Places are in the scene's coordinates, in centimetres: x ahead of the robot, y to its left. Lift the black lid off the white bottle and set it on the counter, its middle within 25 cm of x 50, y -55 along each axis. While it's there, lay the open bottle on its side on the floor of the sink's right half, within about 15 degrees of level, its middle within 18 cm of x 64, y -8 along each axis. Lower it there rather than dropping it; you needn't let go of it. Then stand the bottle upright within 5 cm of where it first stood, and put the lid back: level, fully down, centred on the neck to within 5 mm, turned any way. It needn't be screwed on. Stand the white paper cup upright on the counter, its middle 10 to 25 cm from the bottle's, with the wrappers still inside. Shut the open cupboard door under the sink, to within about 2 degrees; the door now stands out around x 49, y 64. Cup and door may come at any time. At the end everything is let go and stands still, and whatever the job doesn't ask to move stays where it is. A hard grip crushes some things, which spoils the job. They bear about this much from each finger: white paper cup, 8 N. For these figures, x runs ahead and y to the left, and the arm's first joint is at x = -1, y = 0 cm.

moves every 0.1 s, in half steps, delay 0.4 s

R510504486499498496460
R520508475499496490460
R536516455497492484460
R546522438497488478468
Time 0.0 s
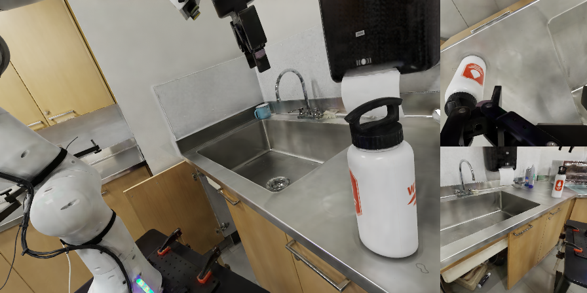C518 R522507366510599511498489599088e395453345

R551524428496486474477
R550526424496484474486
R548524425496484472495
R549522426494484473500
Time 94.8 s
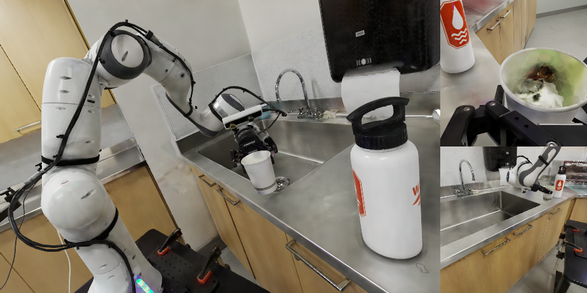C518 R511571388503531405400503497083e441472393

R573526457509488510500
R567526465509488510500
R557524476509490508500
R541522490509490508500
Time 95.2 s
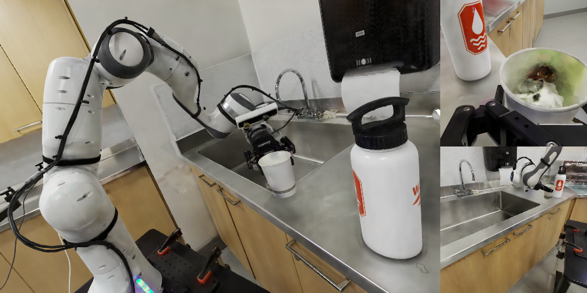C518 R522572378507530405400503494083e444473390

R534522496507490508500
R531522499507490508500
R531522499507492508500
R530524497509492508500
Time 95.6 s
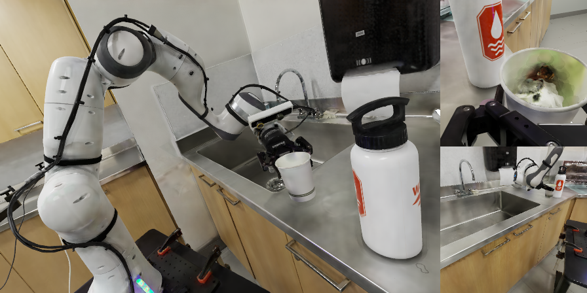C518 R530573371509530405400503492083e447474389

R529524498509492508500
R527522498509492508500
R527522498509492508500
R525522501509492508500
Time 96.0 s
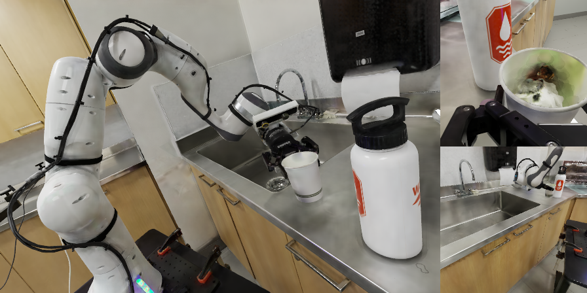C518 R533573369510530405400502490083e448474388

R521522502509492508500
R516522505507494508500
R513520509507494508500
R510520512507494508500
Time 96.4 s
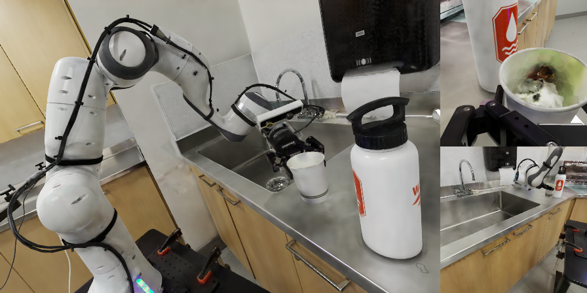C518 R536573368511530405401503490083e449475388

R510520512509494508500
R507520510509494508500
R507516508506494506500
R502512506506498505500
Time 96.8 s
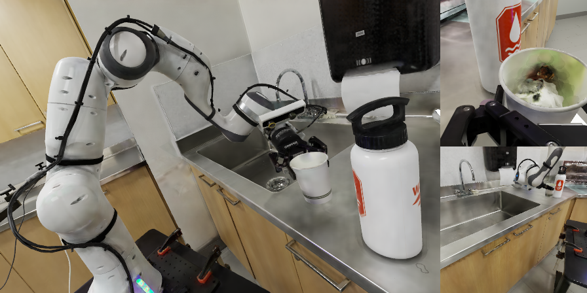C518 R537573367511530405401502490083e449475388

R499508502
R498504501
R496502501
R494502502
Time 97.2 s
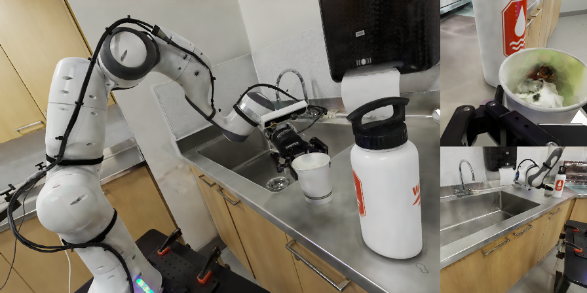C518 R538575368512533406401500487083e450475388

R494502502
R494502502
R496500501
hold
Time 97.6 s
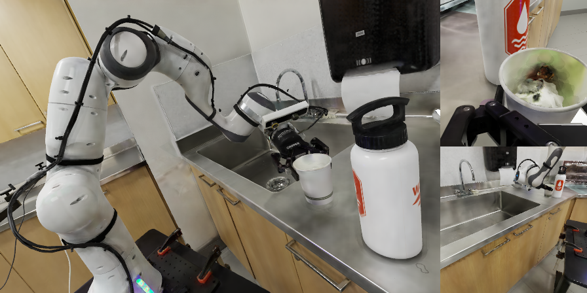C518 R538576368512534407401499487083e450475387

hold
hold
hold
R498514501
R498528501
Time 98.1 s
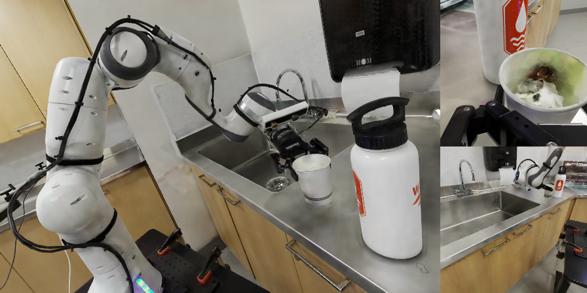C518 R538576368512534407401499487083e450476388

R500540500
R500548500
R502548499
R502544499
R504544501
R504546501
R504536501
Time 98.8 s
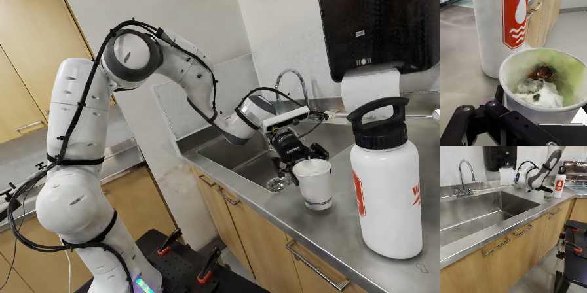C518 R537581368512535407401498487083e451477388

R504526501
R506514500499500496506
R506508500499500496506
R506506500499500496505
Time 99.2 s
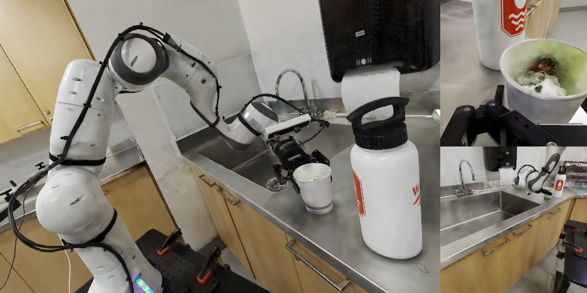C518 R537586368511535407401498487083e453480389

R504506501
R504506501
R504504499
hold
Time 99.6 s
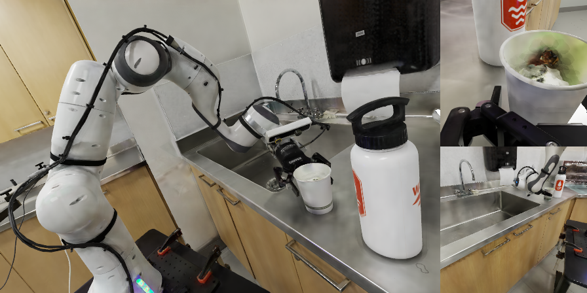C518 R537588368511535407401498487089e454481390

hold
R504498499
R502496499
R500494519
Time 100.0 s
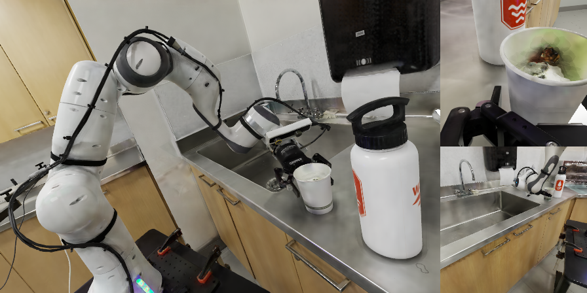C518 R537589368511534407401499488089e454481390

R497494539
R494492561
R486490577
R480474584
R476458585496504501500
R475418577496506501500
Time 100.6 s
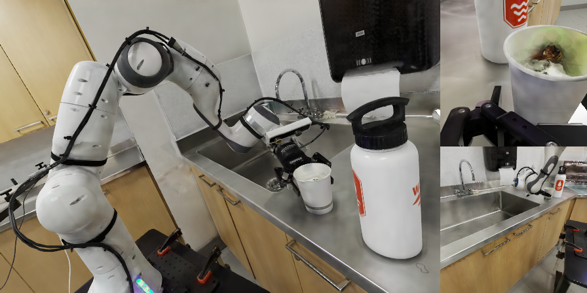C518 R539588372513535407401500486089e454482391

R477384568497506503500
R476356558497506505500
R474340552498504507500
R475378533500504508500
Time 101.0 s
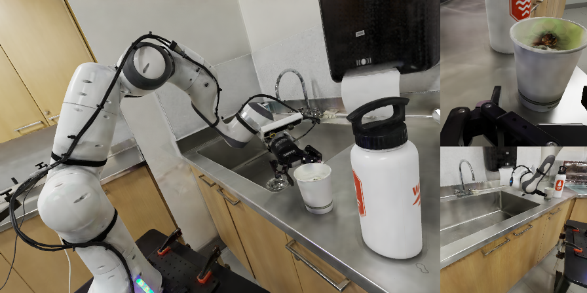C518 R538584384515535407401502485089e452482395

R474426518500504508500
R474468504499504509500
R474488497497504509500
R474494497497504509500
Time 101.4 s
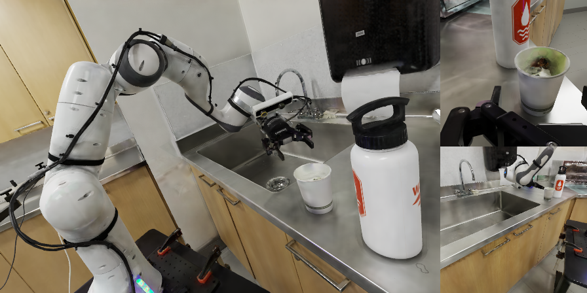C518 R538565393515534407401503485089e448479395

R477494499497504509500
R481494500498502507500
R486494502
R492496502
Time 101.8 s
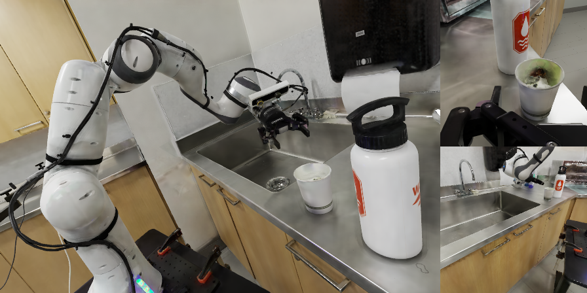C518 R537562393514534407401503486089e446477395

R496496499
R498496499
R499496498
R499496498
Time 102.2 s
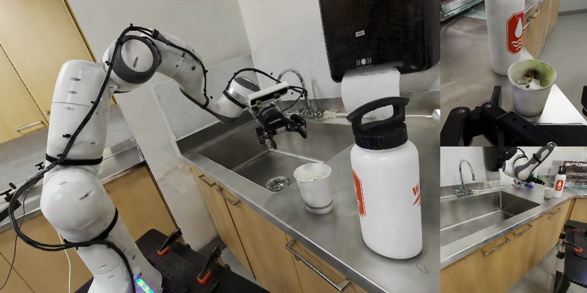C518 R535561393512534407401499487089e446477395

hold
hold
hold
hold
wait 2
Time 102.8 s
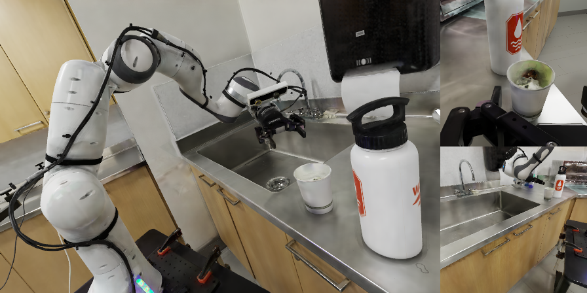C518 R535561393512534407401499487089e446477395

hold
hold
hold
hold
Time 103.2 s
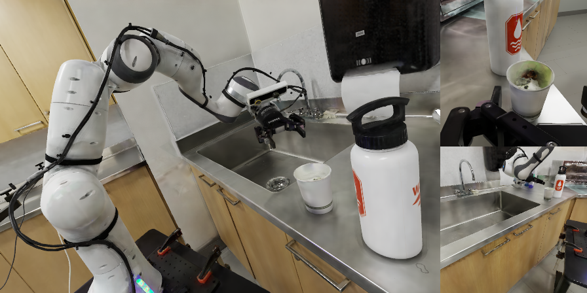C518 R534561393512534407401499487089e446477395

hold
hold
hold
hold
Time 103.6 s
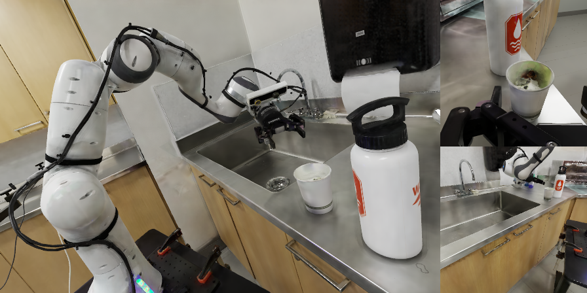C518 R534561393512534407401499487089e446477395

hold
hold
hold
hold
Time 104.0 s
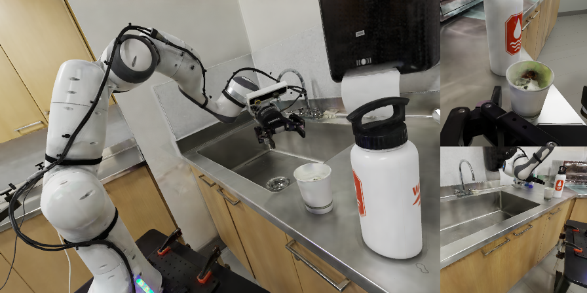C518 R534561393512534407401499487089e446477395

hold
hold
hold
hold
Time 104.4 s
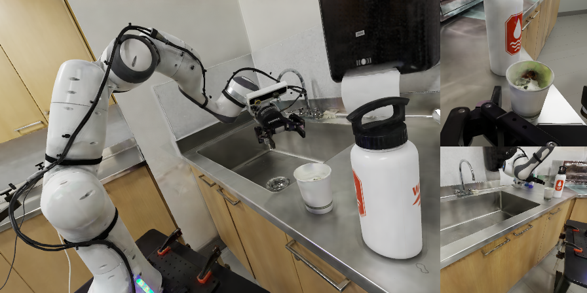C518 R534561393512534407401499487089e446477395

done
